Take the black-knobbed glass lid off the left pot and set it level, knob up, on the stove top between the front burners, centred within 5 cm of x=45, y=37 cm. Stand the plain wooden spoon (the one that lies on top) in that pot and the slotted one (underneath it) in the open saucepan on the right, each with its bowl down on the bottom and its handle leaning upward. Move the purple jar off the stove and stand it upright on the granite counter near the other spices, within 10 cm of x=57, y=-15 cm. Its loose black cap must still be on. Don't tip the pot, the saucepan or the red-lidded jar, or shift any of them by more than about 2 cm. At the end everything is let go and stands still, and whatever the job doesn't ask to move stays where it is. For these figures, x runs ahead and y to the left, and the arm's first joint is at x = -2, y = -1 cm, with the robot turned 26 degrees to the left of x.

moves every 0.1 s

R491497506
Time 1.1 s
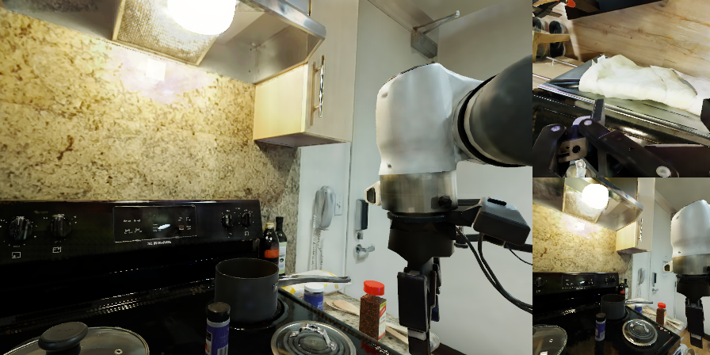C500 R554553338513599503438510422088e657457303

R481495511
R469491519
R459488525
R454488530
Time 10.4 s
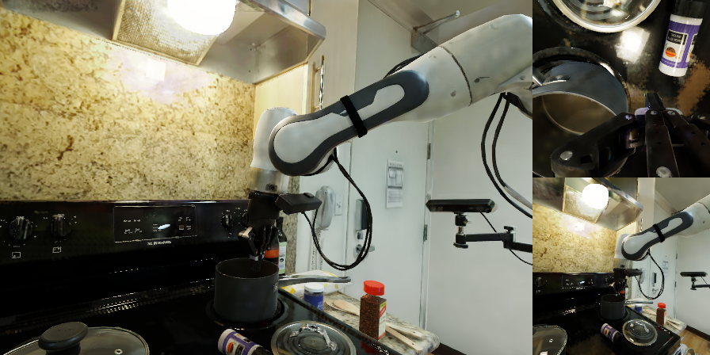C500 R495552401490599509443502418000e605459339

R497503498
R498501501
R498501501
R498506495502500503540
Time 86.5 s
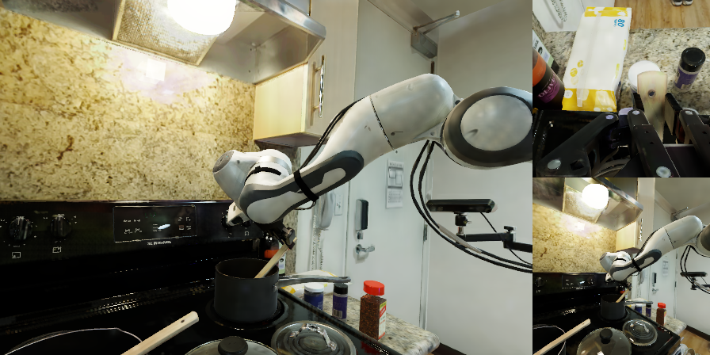C500 R520549454552566555564512424025e582479352

R500488502507504498490
R501488502507504498490
R501488502506504498490
R501488502506504498490
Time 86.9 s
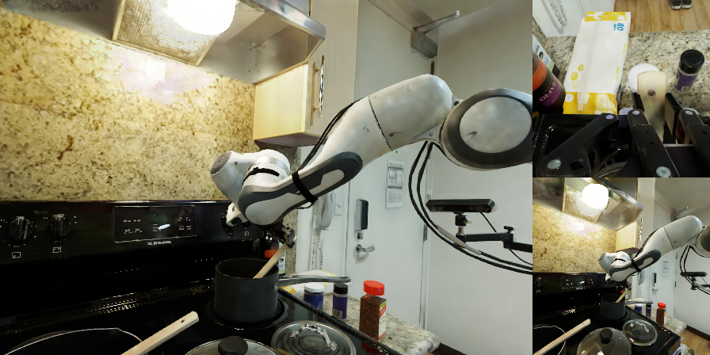C500 R520548454554563555563513423025e581480352

R500490503504503499490
R500493503
R501496503
R502498502
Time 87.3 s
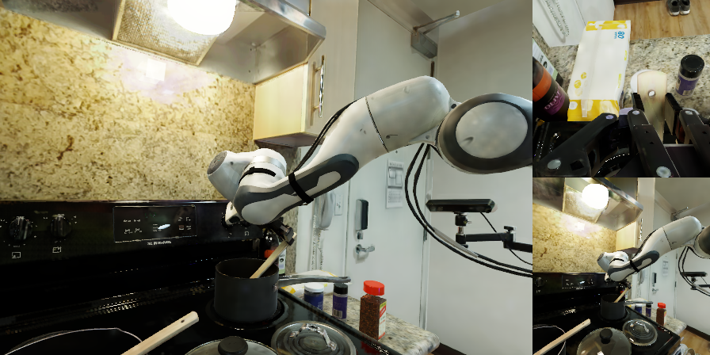C500 R520546455556561556561515422025e580481351

hold
hold
hold
hold
R501501499499499500523
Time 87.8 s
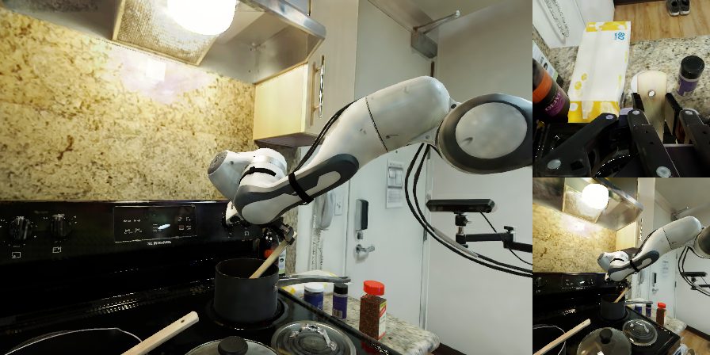C500 R520546455556561556561516422025e580481352

R501501499499499500523
R501501499499499500523
R501501499499499500515
R501501499499499500506
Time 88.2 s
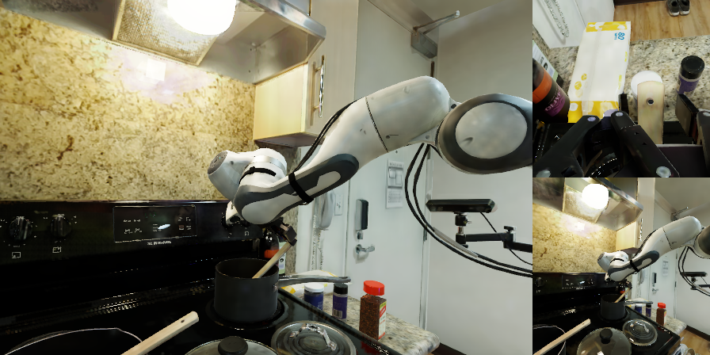C500 R520546455556561556561516422048e580481352

hold
hold
hold
hold
hold
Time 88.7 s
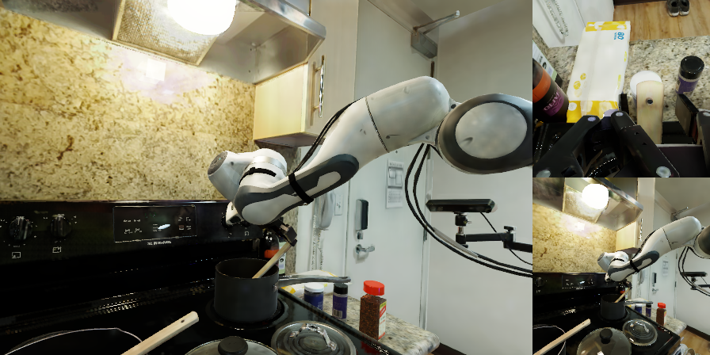C500 R520546455556561556561515422048e580481352

hold
hold
R494490494500500500539
R489481489500500500539
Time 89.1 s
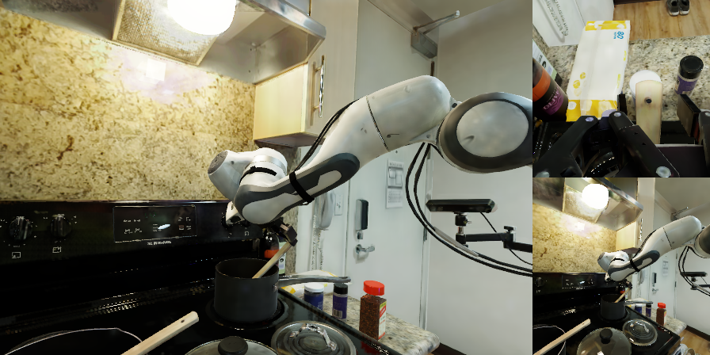C500 R520546454555561556562515423056e580480351

R485465480500500500537
R483452472501501500527
R489446470501501499517
R495446471500501499508
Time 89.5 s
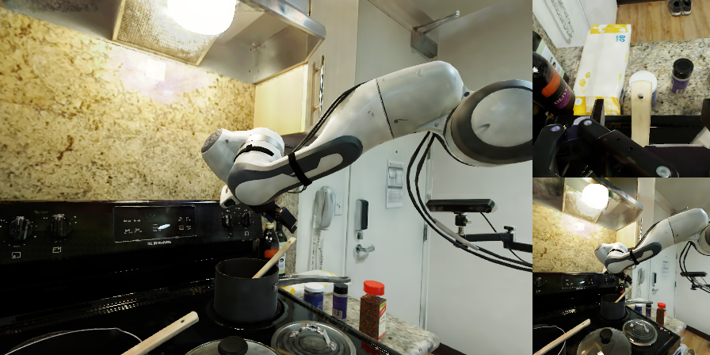C500 R516533447554562557563516424088e581478348

R500456477
R503466483
R502480489
R501491494
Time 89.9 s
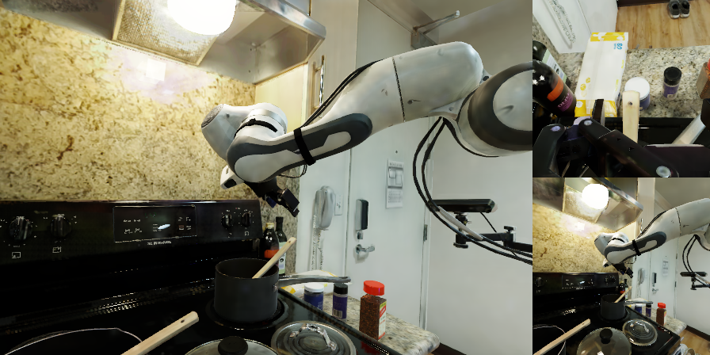C500 R516523443554562557563516424088e583474345

R500497496500503498500
R499500497500503498500
R498500497
R497500497
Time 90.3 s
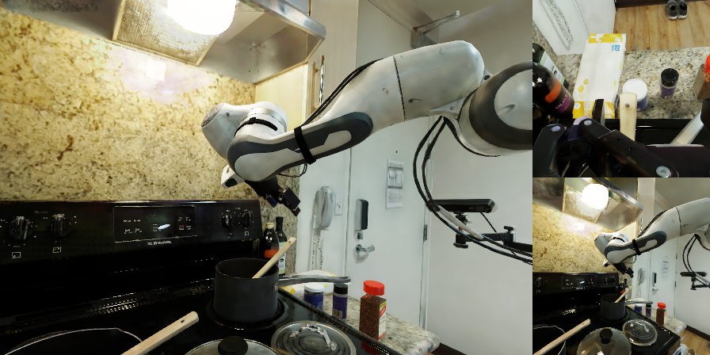C500 R517522442555562557563515423088e583474345

R496500498
R496501500
R497501501
R498501502
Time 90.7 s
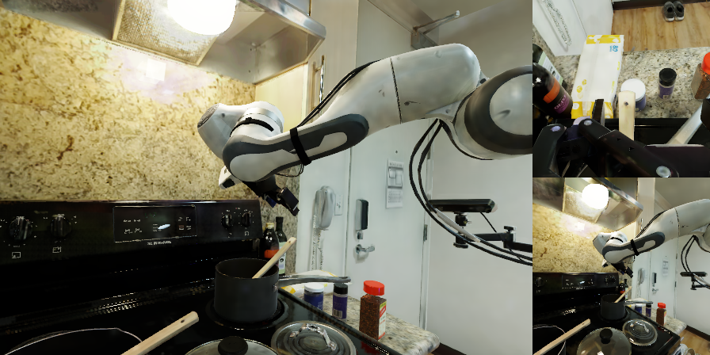C500 R516522441556561556562515423088e582476345

R500500502
hold
hold
hold
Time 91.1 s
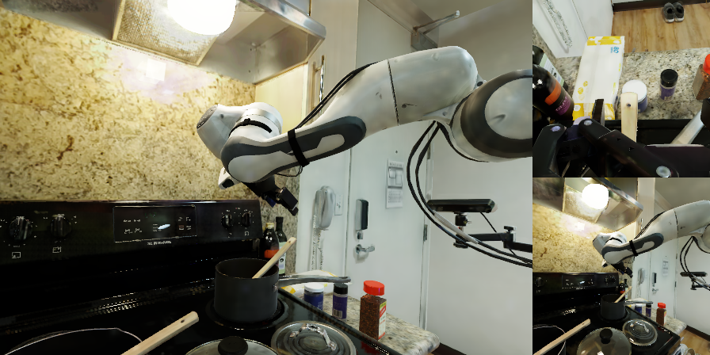C500 R516522442556561556561515423088e581476345

hold
R501501498
hold
hold
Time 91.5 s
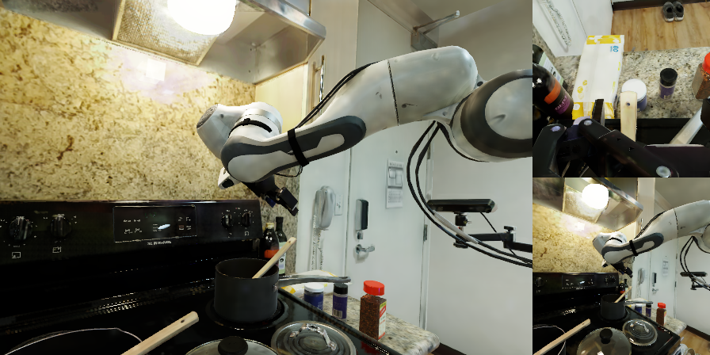C500 R516523442556561556561515422088e581476345

hold
hold
hold
hold
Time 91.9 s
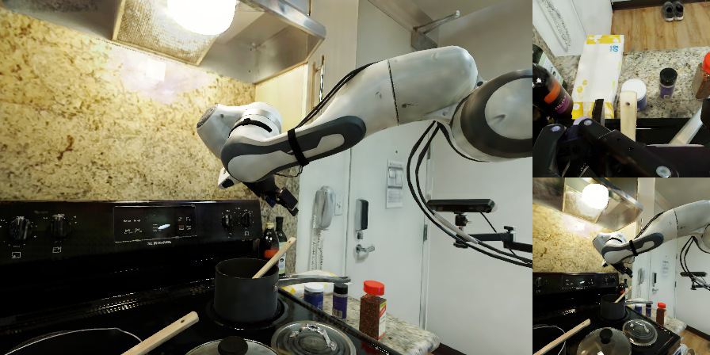C500 R516523442556561556561515422088e581476345

hold
hold
hold
hold
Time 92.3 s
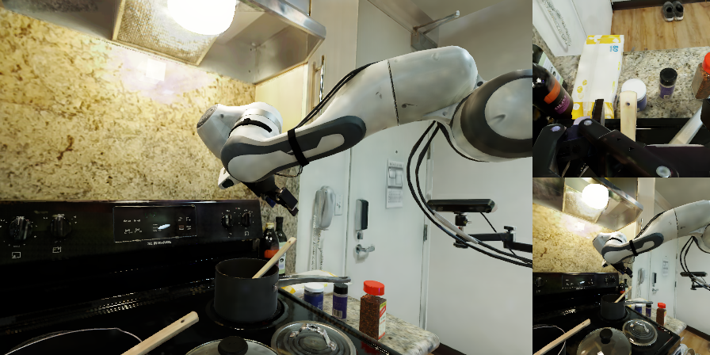C500 R516523442556561556561515422088e581476345

hold
hold
hold
hold
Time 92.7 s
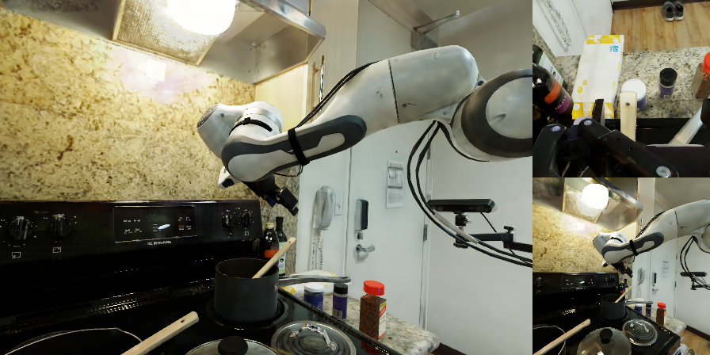C500 R516522442556561556561515422088e581476345

done
